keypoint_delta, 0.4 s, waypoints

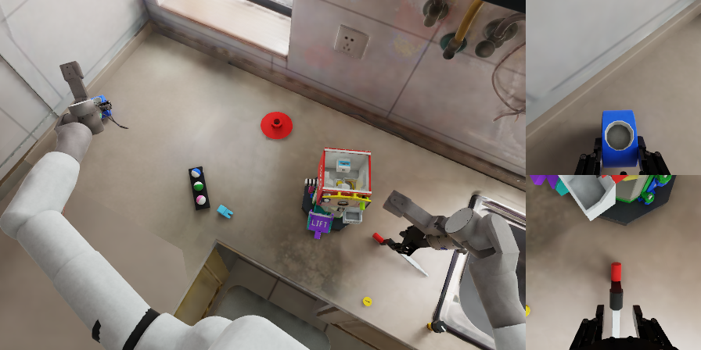R 365 934 225, -20 97 16, 64 0 77, 34. L -533 963 673, -26 71 66, 93 0 38, 40. Camera 1024, 0 91 41, 100 0 0

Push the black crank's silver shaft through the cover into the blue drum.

R502508505490497491495501498 L501500500463500486536500516
